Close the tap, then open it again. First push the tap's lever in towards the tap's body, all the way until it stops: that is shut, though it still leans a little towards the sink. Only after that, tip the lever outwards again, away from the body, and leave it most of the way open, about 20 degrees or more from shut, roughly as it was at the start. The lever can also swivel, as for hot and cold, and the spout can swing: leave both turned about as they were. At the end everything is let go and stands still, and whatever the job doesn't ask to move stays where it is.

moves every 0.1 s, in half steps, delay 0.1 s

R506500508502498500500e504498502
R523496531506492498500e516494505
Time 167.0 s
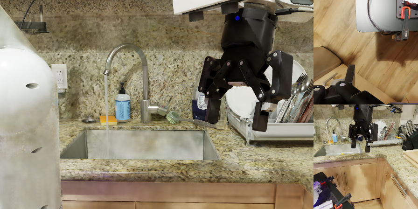C511 R526533355483597480447508584088e423440347

R550492570512484494500e536486513
R584486621522472491500e563480524
R612482672528462489500e591472539
R631480722534452487500e618470556
R641482769540444485500e639472573
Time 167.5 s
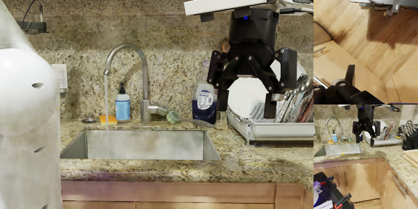C511 R537532374492599490436503577088e429438349

R607490701528458491500e612480562
R602494733532454491500e621488574
R597494783542448487500e629498588
R576492728534458489500e600502571
R563496778540454487500e611512588
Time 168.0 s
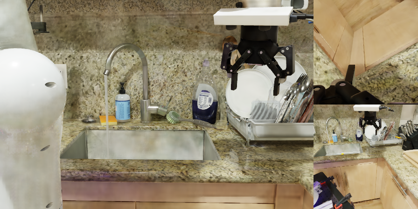C511 R554530421502599513416494554088e448435360

R547500827548448484500e620524606
R535498757540460489500e595522587
R512506796544458489500e604536605
R491512824552458488500e604554621
R494508754542468491500e579546597
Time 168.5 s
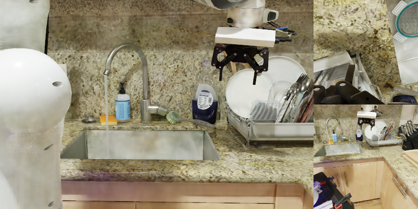C511 R557529473503592540404491527088e464438376

R469518777544470491500e580562615
R449526788548472492500e574578626
R463518721540480495500e557564598
R444532730540484497500e554580608
R431542726542488497500e546592615
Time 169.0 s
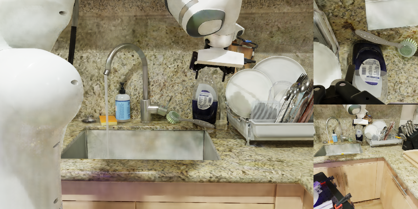C511 R545533523497577563401490507088e475448396

R412552733544492499500e538606623
R401570719540498503500e528616623
R406580687532504505500e520618615
R425582649526508505500e511612600
R444572614520510505500e507600580
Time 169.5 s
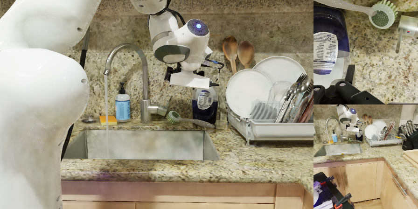C511 R523545559493561579401486502088e479463414

R465556583516508503500e504582560
R486534558512506502500e503560542
R503512538508504498500e505538524
R515498524506504498500
R515492516506504496500
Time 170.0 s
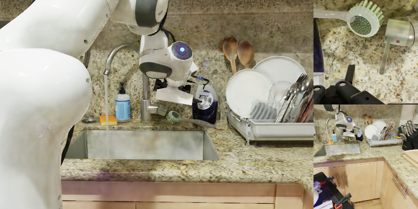C511 R514555571493556582402482504088e479475424

R512492512504502496500
R510494508
R510498506
R508500506
R504502504
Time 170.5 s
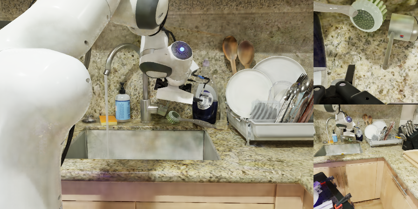C511 R516554572495555583402483505088e479476424

hold
hold
hold
hold
hold
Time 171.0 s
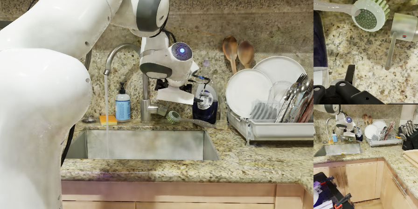C511 R516555573495555584401484505088e480477425

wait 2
R498504508500500500491
R497510518500500500491
R495518532500500500483
R494524546500500500491
R494528550500500500482
R494530552498500500490
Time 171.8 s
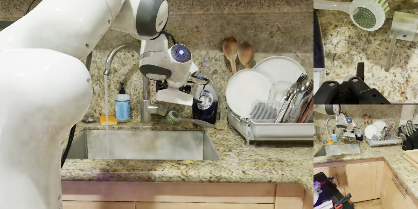C511 R516556576495554584401484505068e479480427

R496526546498500500484
R497522542498500502493
R497516536498500502487
R497512532498498502493
R497510526498498502489
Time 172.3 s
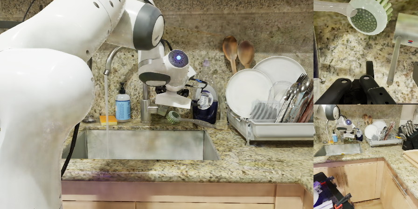C511 R515560582496554584401485506047e477488432

R495508522498498502495
R495508516496498502492
R492506512
R490504510496498502493
R488502508
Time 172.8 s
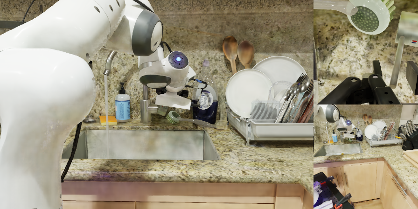C511 R515561584497553584401485506035e476491433

R486502504496498502493
R484500503
R478498501
R472494497
R468490495
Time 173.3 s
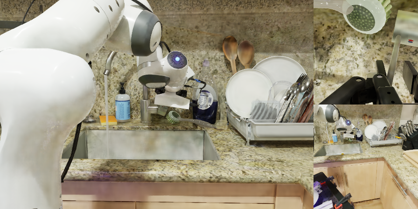C511 R514560585496553585401485505027e476491433

R462486491
R452484492
R444482490
R438484490496496504500
R436488488494496504500
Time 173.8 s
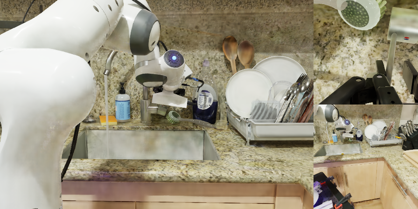C511 R512559586497553585401485506027e475490433

R440492488494496504500
R444498486494496502500
R447500486494498504500
R450502488494498504500
R450504488494496504500
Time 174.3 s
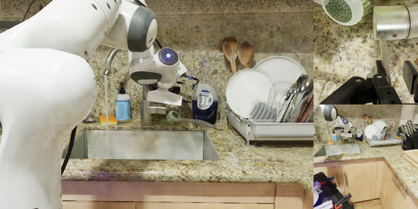C511 R507557586497552585401485506028e473488433

R448506488494496504500
R452506488494496504500
R454508488494494504500
R455508485492494502500
R457508485492494502500
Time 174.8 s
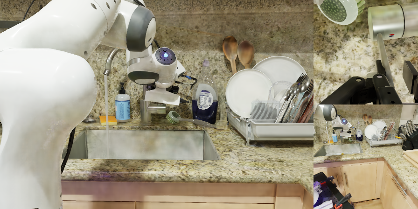C511 R506556586498552585401485507028e473488433

R457508485492494502500
R457508485492494502500
R457508485492494502500
R457508485492494502500
R477508485492494502500
R499506484492494502500
R513508484492494502500
R527506481494494502500
R534508485494496504500
R534512489494496504500
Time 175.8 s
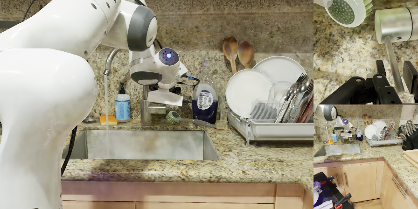C511 R509557585498553585401485507028e473488433

R520510493496496502500
R518514499
R518516503
R520518505
R520520505
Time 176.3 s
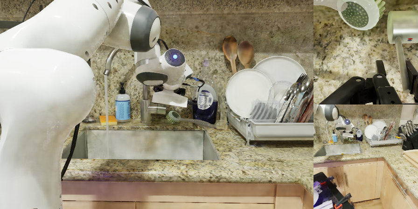C511 R513559584497553585402484506028e475489433

R520522505
R520522505496496500500
R516518505496496500500
R516518505
R516520505
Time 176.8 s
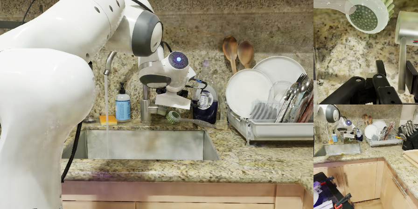C511 R515561585496553585401484506028e476491433

R512516504
R510514504
R508512502
R506510502
R506510502
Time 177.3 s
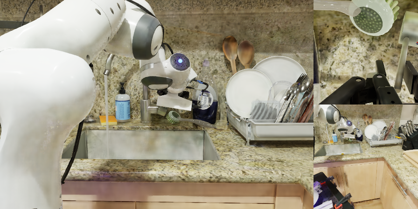C511 R517562585496553585401484505028e477493434

R506508500
R504508500
R504506500
R502506500
R502504498
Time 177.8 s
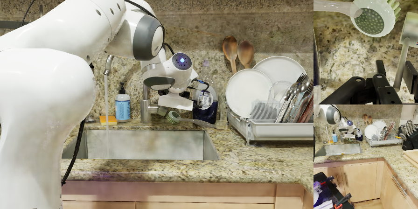C511 R517562586495554584401483504028e477494434

R502504498
R502504498
R494500496500500500514
R488494496500500500514
R487484480500500500523
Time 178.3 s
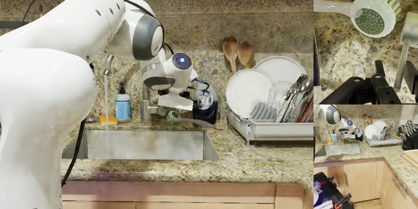C511 R517563586495554584402483505035e477493434

R485472468500500500514
R486456444500500500526
R483440423500498500517
R479432413500496500534
R473430407498496500528
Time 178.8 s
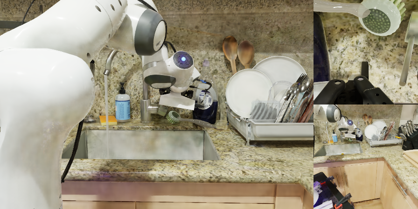C511 R520560582497554584402483507065e478489432

R467448423498494498518
R462466439496494498509
R459482457496496496500
R459488467
R463488473
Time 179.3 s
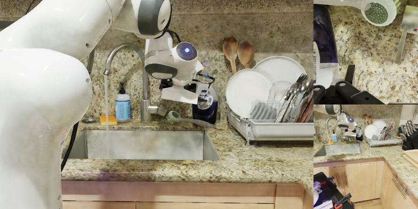C511 R521554574496554584402483506088e481479425

R467486477
R473486479
R479494481
R487506484
R494512490
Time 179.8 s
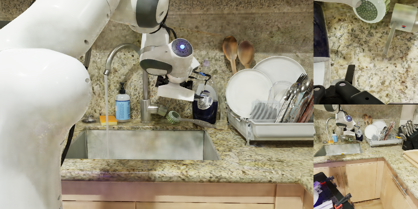C511 R517551572496554584401484506088e480475424

R498514496
R500508502
R502502506
R502498508
R502498508
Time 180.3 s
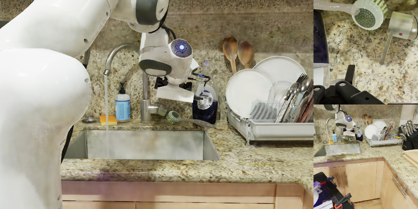C511 R516552570496555583401484505088e480474423

R502498508
R502498508
R502498508
R502498508
R502500506
R502502506
R502504506
R500504504
R500504504
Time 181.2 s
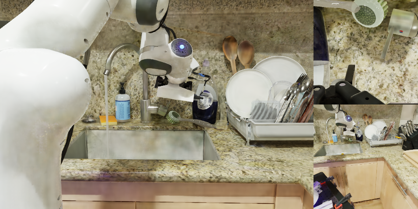C511 R516552571496555584401484505088e480474423

R500504504
hold
hold
hold
hold
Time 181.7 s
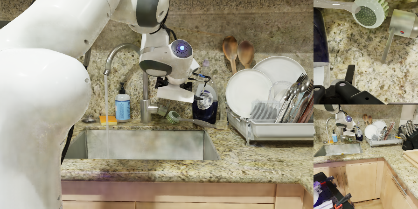C511 R516552571496555584401484505088e480475423

hold
hold
hold
hold
hold
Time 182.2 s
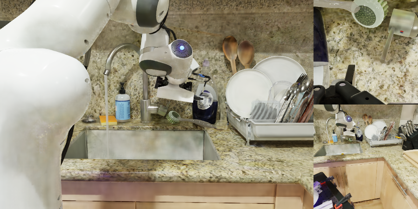C511 R516552571496555584401484505088e480475423

hold
hold
hold
hold
hold
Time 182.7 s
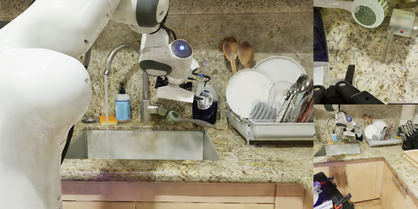C511 R516552571496555584401484505088e480475423

hold
hold
hold
hold
hold
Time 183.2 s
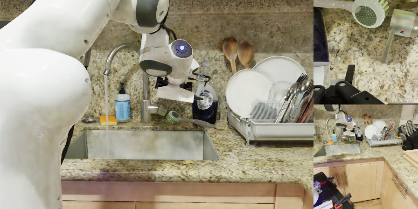C511 R516552571496555584401484505088e480475423

done
